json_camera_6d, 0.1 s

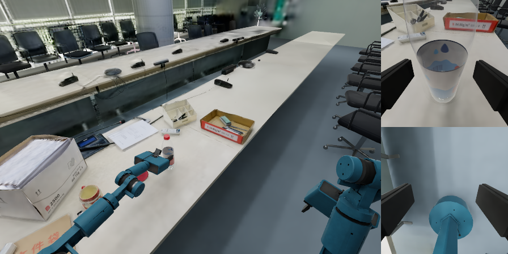R 423 301 605, 0 65 76, 71 53 -46, 72. L -135 149 962, 43 -17 89, 88 27 -38, 72. Base. Camera 797, 0 -82 -58
{"right": {"position": [0.423, 0.301, 0.605], "rotation": [0.700, -0.541, 0.466, 0.714, 0.531, -0.456], "gripper": 0.072}, "left": {"position": [-0.135, 0.149, 0.962], "rotation": [0.174, -0.948, -0.265, 0.884, 0.269, -0.383], "gripper": 0.072}, "base": [0.000, 0.000, 0.000]}

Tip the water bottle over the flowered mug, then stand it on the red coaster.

{"right": {"position": [0.423, 0.301, 0.605], "rotation": [0.699, -0.542, 0.466, 0.715, 0.531, -0.455], "gripper": 0.072}, "left": {"position": [-0.130, 0.147, 0.973], "rotation": [0.174, -0.948, -0.265, 0.884, 0.269, -0.383], "gripper": 0.072}, "base": [0.000, 0.000, 0.000]}
